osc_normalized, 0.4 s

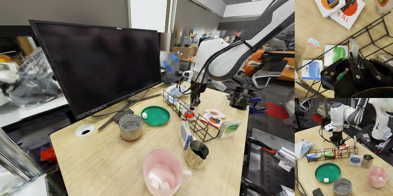R 495 -20 96, 0 -1 -100, -50 86 -1, 14. Camera 356 515 444, 58 -63 -51, -73 -68 1

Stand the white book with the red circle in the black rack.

[-0.003, -0.002, 0.001, 0.000, 0.000, 0.000, 0.93]
